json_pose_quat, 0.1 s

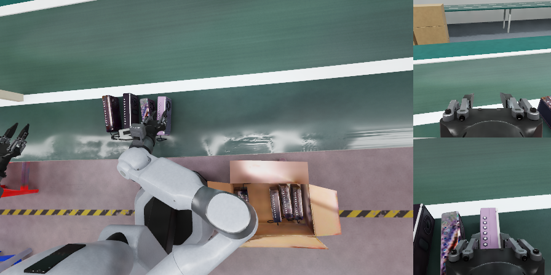R 531 -169 71, 65 -5 -76, -8 -100 0, 34. L 485 307 243, 88 -12 -47, -13 -99 0, 48. Camera 403 -503 954, 1 17 -99, -4 -98 -17
{"right": {"position": [0.531, -0.169, 0.071], "rotation": [0.013, 0.937, -0.038, 0.346], "gripper": 0.034}, "left": {"position": [0.485, 0.307, 0.243], "rotation": [0.036, 0.855, -0.056, 0.515], "gripper": 0.048}}

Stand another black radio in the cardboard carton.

{"right": {"position": [0.528, -0.171, 0.084], "rotation": [0.013, 0.938, -0.037, 0.345], "gripper": 0.000}, "left": {"position": [0.485, 0.307, 0.244], "rotation": [0.037, 0.854, -0.056, 0.515], "gripper": 0.049}}
